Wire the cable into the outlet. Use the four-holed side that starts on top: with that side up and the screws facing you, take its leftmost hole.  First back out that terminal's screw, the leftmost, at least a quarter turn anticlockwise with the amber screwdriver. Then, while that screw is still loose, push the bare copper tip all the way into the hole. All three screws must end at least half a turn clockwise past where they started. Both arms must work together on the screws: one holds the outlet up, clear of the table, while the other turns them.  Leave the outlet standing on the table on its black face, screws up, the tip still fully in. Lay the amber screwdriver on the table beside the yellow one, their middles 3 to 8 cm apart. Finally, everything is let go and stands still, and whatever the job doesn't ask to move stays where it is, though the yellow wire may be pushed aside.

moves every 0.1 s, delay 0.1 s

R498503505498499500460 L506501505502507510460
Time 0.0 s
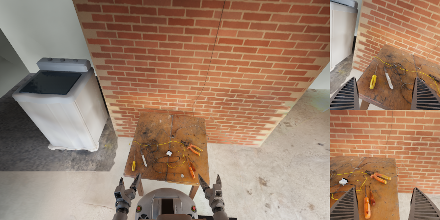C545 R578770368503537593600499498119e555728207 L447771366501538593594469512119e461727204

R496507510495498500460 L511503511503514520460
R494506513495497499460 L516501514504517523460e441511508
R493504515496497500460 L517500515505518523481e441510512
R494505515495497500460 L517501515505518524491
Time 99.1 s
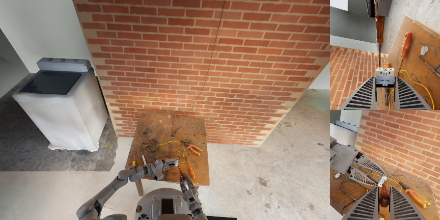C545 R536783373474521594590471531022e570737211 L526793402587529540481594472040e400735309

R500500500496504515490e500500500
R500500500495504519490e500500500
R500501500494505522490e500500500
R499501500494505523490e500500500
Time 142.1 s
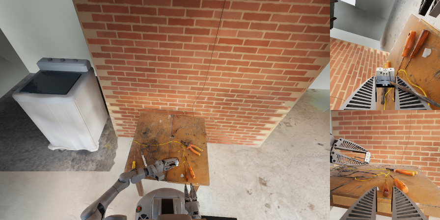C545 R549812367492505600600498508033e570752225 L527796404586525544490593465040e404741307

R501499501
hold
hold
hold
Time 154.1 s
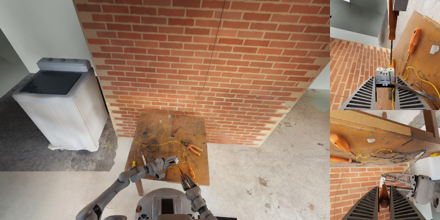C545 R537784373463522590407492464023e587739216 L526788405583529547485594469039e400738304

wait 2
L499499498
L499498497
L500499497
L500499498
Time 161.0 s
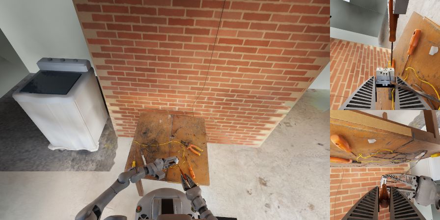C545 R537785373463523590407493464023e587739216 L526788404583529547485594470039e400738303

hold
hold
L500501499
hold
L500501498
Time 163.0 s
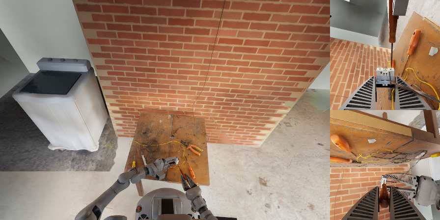C545 R537785373463523590407493464023e587739216 L526788403583529547485594469039e399738303

L499501502
L499500502
L498500504
L498500504
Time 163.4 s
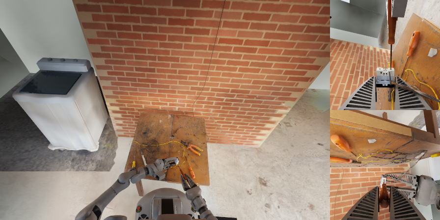C545 R537785373463523590407493464023e587739216 L526788403584529546485594469039e400738303

L497500504
L498500504
L498500503
L499500502
hold
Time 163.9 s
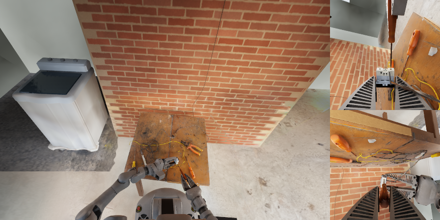C545 R537784373463523590407493464023e587739216 L526788403584529547485594469039e400738303

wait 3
L500500500
L501500499
hold
L501500498
L501500498
L501500498
L500501498
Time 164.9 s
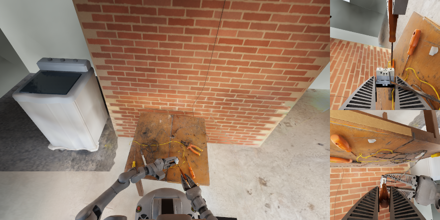C545 R537784373463522590407493464023e587739216 L526788403583529547485594470039e400738303

L500501498
hold
hold
L501499498
L501499498
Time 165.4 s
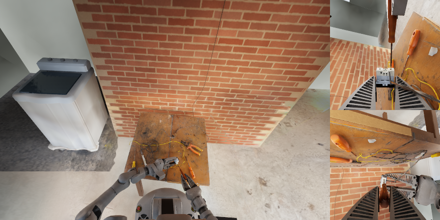C545 R537784373463522590407493464023e587739216 L526788403583529547485594469039e400738303

hold
hold
hold
hold
hold
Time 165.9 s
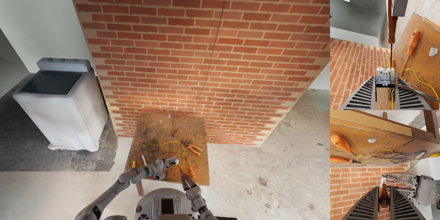C545 R537784373463522590407493464023e587739216 L526788403583529547485594470039e400738303

hold
R500500500500501502490e499500500
R499500500499501505490e499500500
R499500500497502509490e499500500
R499499499495503512490e500500500
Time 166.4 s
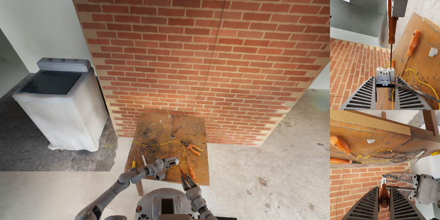C545 R538784373463522590407488465023e587739216 L526788403583529547485594470039e400738303

R499499499494504515490e500500500
R499499500493504518490e500500500
R499499500493505521490e500500500
R499500500492505522490e500500500
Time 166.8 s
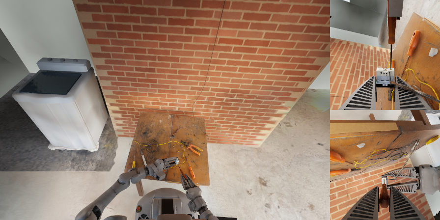C545 R537784373463522590411463473023e587739216 L526788403583529547485594470039e400738303

R499499500492505523490e500500500
R499499500492505523490e500500500
R500499500491505522490e500500500
R500499500491505522490e500500500
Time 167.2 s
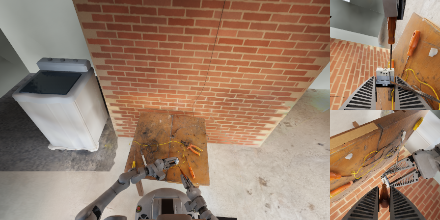C545 R537784373463521591428432486023e587739216 L526788403583529547485594470039e400738303

R500500500492505521490e500500500
R500501500493505518490e500500500
R501501500494504516490e500500500
R501501500495503514490e501500500
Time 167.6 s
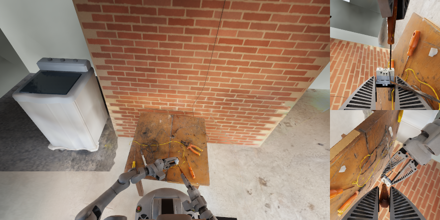C545 R537784373463521591450413500023e587739216 L526788403583529547485594470039e400738303

R501501500496503510490e501500500
R501501500497502505490e501500500
Re500500500
hold
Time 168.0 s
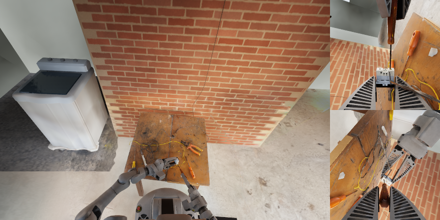C545 R537784373464521591461408505023e587739216 L526788403583529547485594470039e400738303

hold
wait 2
R500501500500500502490e500500500
R500501500498501505490e500500500
R500500500497502508490e500500500
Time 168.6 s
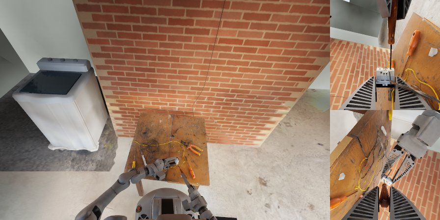C545 R537784373464521591463407507023e587739216 L526788403583529547485594470039e400738303

R500499500496503512490e500500500
R500499500494504515490e500500500
R500499501493504518490e500500500
R500499501493505520490e500500500
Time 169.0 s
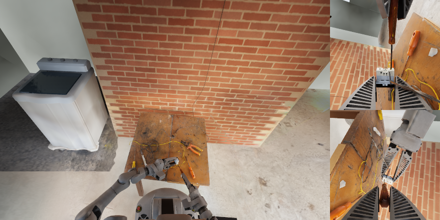C545 R537784373464521591482403516023e587739216 L526788403583529547485594470039e400738303

R501499500493505521490e500500500
R501499500492505523490e500500500
R501499501492505523490e500500500
R501499501492505522490e500500500
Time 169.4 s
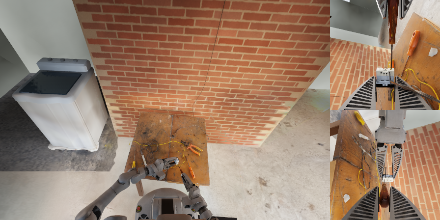C545 R537784373464521591515405528023e587739216 L526788403583529547485594470039e400738303

R501499501492505522490e500500500
R501498501492505521490e500500500
R501498501493505518490e500500500
R501498501494504516490e500500500
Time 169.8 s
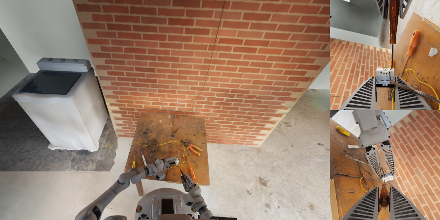C545 R537784373464521591546419537023e587739216 L526788403583529547485594470039e400738303

R501500500495503513490e500500500
R501500500497503510490e500500500
R501500500498502506490e500500500
Re500500500
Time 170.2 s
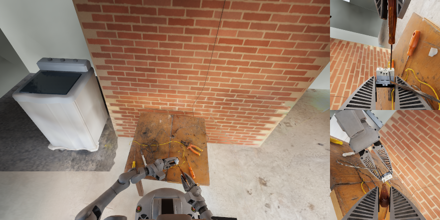C545 R538783374464521591561431539023e587739216 L526788403583529547485594470039e400738303

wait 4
Re501500500
R501500500498501504490e501500500
R501500500497502509490e500500500
R501501500496503512490e500500500
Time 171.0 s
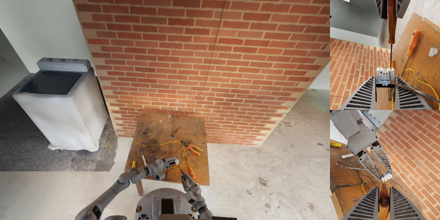C545 R538783373465521591565436540023e587739216 L526788403583529547485594470039e400738303

R501500501495503515490e500501500
R501499501493504517490e500501500
R501499501493505519490e500500500
R501499501492505521490e500500500
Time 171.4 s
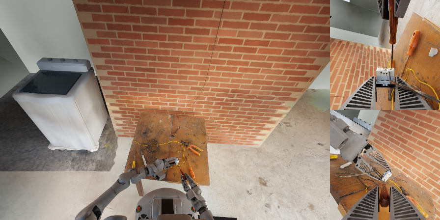C545 R538784373465521591580457541023e587739216 L526788403583529547485594470039e400738303

R502500501492505522490e500501500
R502500501492505522490e500501501
R502499501492506522490e500500500
R502499501492506522490e500500500
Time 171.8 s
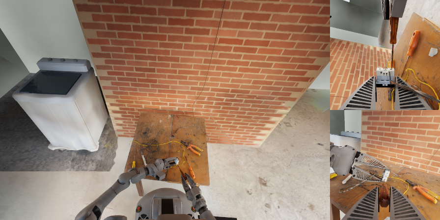C545 R538784373465521591592492538023e587739216 L526788403583529547485594470039e400738303

R502499501493505520490e500501500
R502500501493505518490e500501501
R502499501494504516490e500501501
R502500501496503513490e500501501
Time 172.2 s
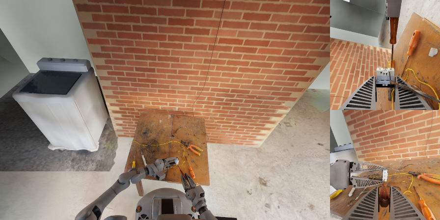C545 R538784373465522591592524530023e587739216 L526788403583529547485594470039e400738303

R502500501497503509490e500501501
R502499501498502505490e500500500
R502499501e500501501
R502499501
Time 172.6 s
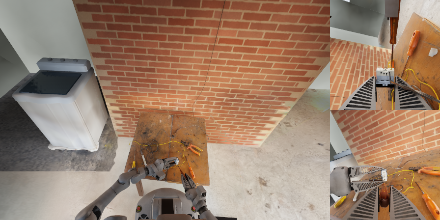C545 R538784373465522591590536526023e587739215 L526788403583529547485594470039e400738303

R502499501
R502500501
R502500501
R501499501
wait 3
R501500501501499498490e500501501
R501500501503498492490e500501501
R500500501506496484490e500500500
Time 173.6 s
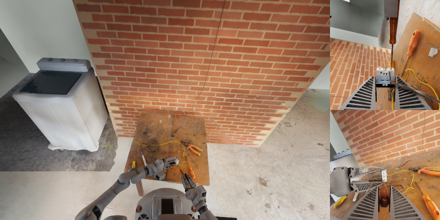C545 R538783374465522591590533527023e587739216 L526788403583529547485594470039e400738303

R500500500508495480490e500500500
R500500500508495480490e500500500
R500500500507496482490e500500500
R499500500504498488490e500500500
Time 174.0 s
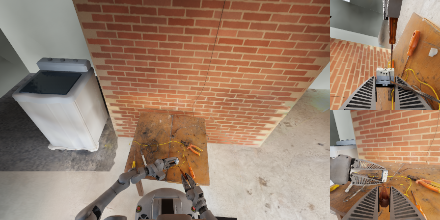C545 R538783374465521591594505535023e587739216 L526788403583529547485594470039e400738303

R499501500501499496490e500500500
R497501499
R497501499
R497501499
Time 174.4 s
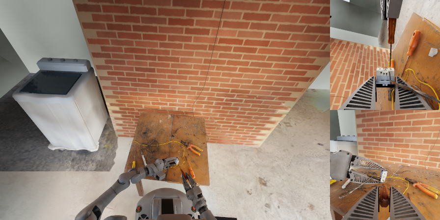C545 R539783374466521592593497535023e587739216 L526788403583529547485594470039e400738303

R497501499
R498501499
hold
hold
hold
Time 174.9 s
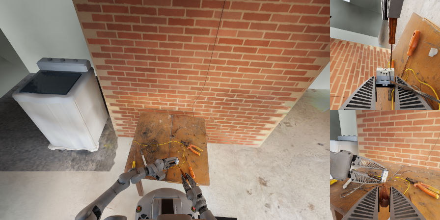C545 R538783374465521591593498536023e587739216 L526788403583529547485594470039e400738303

hold
Re500500500
R500500500499501504490e500500500
R500501500497502509490e500500500
R500501500495503514490e500500500
R500500500493504517490e500500500
R500500500493505519490e500500500
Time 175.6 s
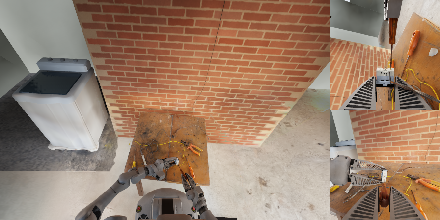C545 R538784374465521591594513533023e587739216 L526788403583529547485594470039e400738303

R501500500492505521490e500500500
R501500500492505522490e500500500
R501501500492505522490e500500500
R501501500492505521490e500500500
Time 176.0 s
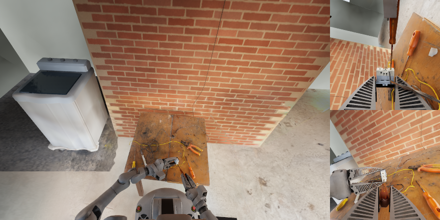C545 R538784374465522591586545523023e587739216 L526788403583529547485594470039e400738303

R501500500492505519490e500500500
R501500500493505517490e500500500
R501501500495504515490e500500500
R501501500496503512490e500500500
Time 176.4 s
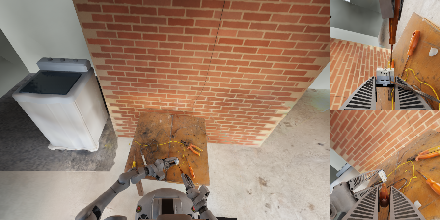C545 R539784374465522591572568511023e587739216 L526788403583529547485594470039e400738303

R500500500497502507490e500500500
Re500500500
hold
hold
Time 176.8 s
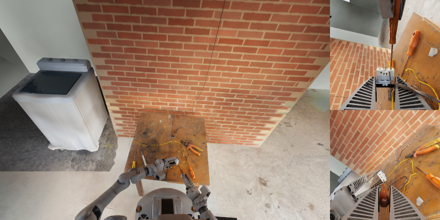C545 R539784374465522591567574507023e587739216 L526788403583529547485594470039e400738303

hold
hold
R500500500500500502490e500500500
R500500500498501505490e500500500
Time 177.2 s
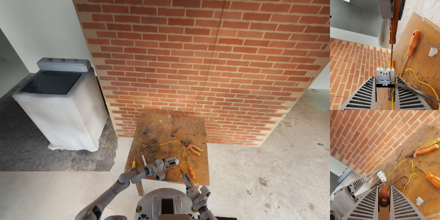C545 R539784374465522591566575507023e587739216 L526788403583529547485594470039e400738303

R501500500497502509490e500500500
R501501500495503513490e500500500
R501501500494504516490e500500500
R501501500493505518490e500500500
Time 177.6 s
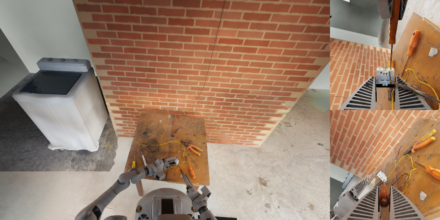C545 R539784374465522591553585500023e587739216 L526788403583529547485594470039e400738303

R501502500492505520490e500500500
R501502500492505521490e500500500
R501501500492505521490e500500500
R500501500492505521490e500500500
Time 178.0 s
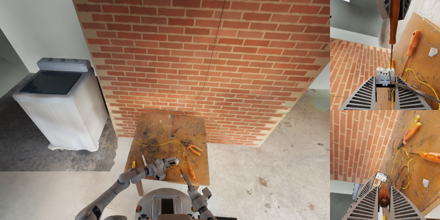C545 R539784374465522591525596486023e587739216 L526788403583529547485594470039e400738303

R500501500493505519490e500500500
R501501500494504517490e500500500
R501501500495503514490e500500500
R501500500496502510490e500500500
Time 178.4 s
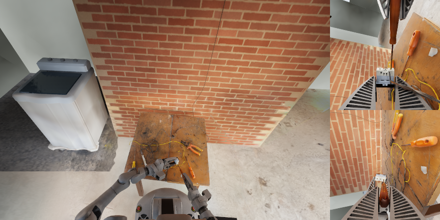C545 R538785374465523591497597475023e587739216 L526788403583529547485594470039e400738303

R500500500498502506490e500500500
Re500500500
hold
hold
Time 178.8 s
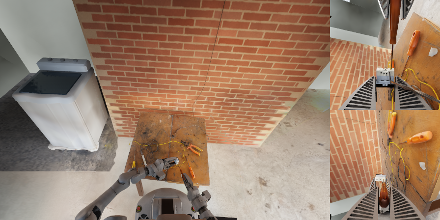C545 R538785373465523591490596472023e587739216 L526788403583529547485594470039e400738303

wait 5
R501500500499500502490e502500501
R501501500497501506490e501500501
R500501500496502511490e500500500
R500501500494504516490e500500500
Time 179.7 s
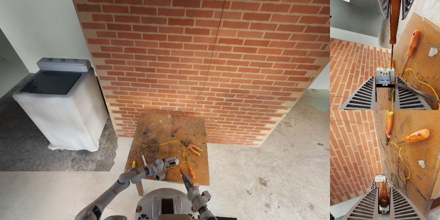C545 R538785373465523591483594470023e587739216 L526788403583529547485594470039e400738303

R500500500492505520490e500500500
R499499500491505523490e500500500
R499499500491506525490e499500500
R499499500491506525490e499500500
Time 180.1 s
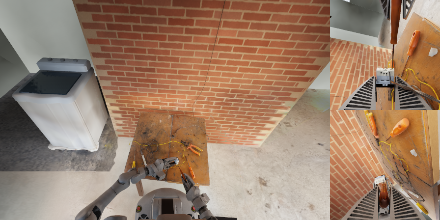C545 R538785373464523591453579461023e587739216 L526788403583529547485594470039e400738303

R499498500491505524490e499500500
R499498500492505522490e499500500
R499498500494504518490e500500500
R500498501495503514490e500500500
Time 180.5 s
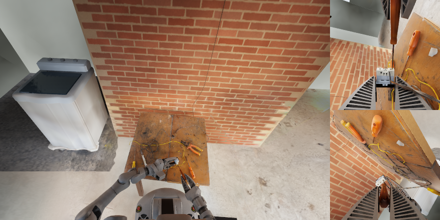C545 R538786373464523590427553457023e587739216 L526788403583529547485594470039e400738303

R500497501497502508490e500500500
R500497501e500500500
R500498501
R500498500
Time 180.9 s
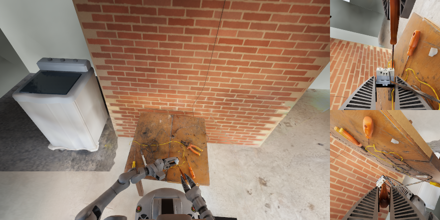C545 R538785373464523590421544457023e587739216 L526788403583529547485594470039e400738303

R500498500
R500498501
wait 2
R501499500502499496490e500500500
R501499500506497486490e500500500
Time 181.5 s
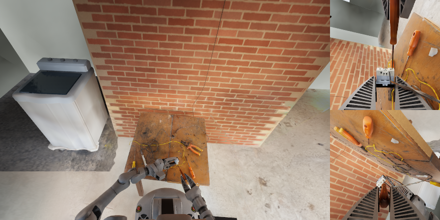C545 R538785373464523590422545457023e587739216 L526788403583529547485594470039e400738303

R501499501509495478490e500500500
R501499501507496482490e500500500
R501500500503498492490e500500500
hold
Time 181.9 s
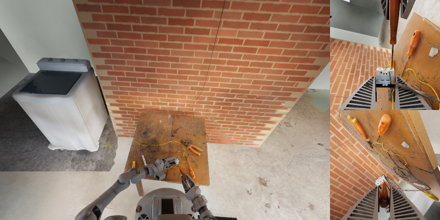C545 R538785373464523590436565458023e587739216 L526788403583529547485594470039e400738303

hold
hold
hold
hold
hold
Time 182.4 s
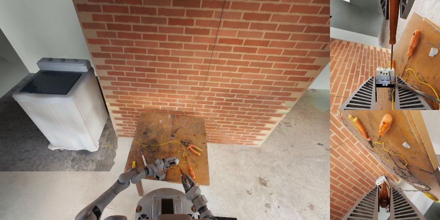C545 R538785373464523590437566459023e587739216 L526788403583529547485594470039e400738303

hold
R500501500499501504490e500500500
R499500500495503514490e500500500
R499499500492505522490e500500500
R500499500493504518490e500500500
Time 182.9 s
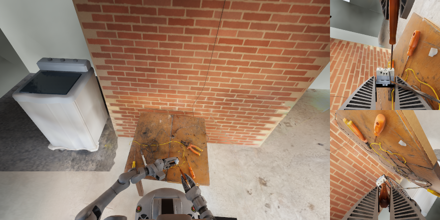C545 R538785373464522590428555458023e587739216 L526788403583529547485594470039e400738303

R500499500497502508490e500500500
hold
hold
hold
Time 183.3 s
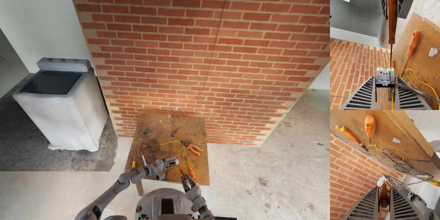C545 R538785373464522590422545457023e587739216 L526788403583529547485594470039e400738303

hold
L499500502
L498501504
L498501505
L499499505
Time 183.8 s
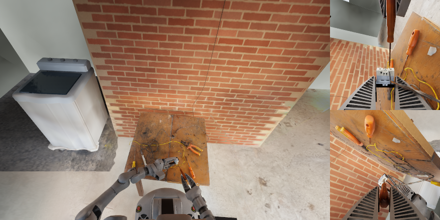C545 R538784373464522591421544458023e587739216 L525789403583529547484594469039e400738303

L499499504496499498490
L500499502491498496490
L499501502489498496490
L498501504489498496490
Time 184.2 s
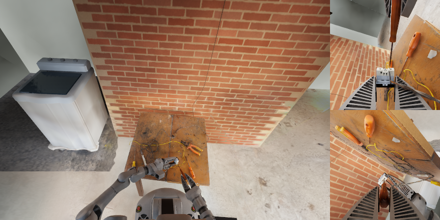C545 R538784373464522591421544458023e587739216 L526789403584530545488591461039e400738304

L497501505490497496490
L497500505490497496490
L497502505489497496490
L497502506489497497490
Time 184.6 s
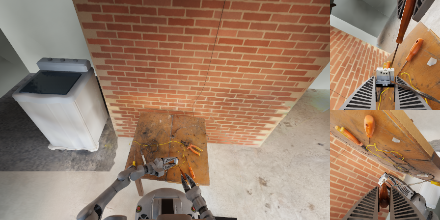C545 R538785373464522591421544458023e587739216 L525790403585532542495584446039e401738305

L497502506489497497490
L497501505489498496490
L498501505494498498490
L498499505
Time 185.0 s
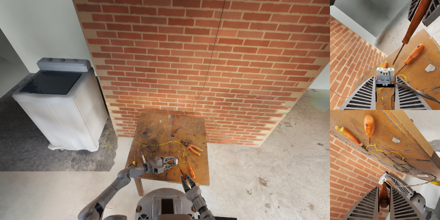C545 R538785373464522591421544458023e587739216 L525791404585534540501575434039e402739306

L499499503
L499500502
L499500502
L499500502
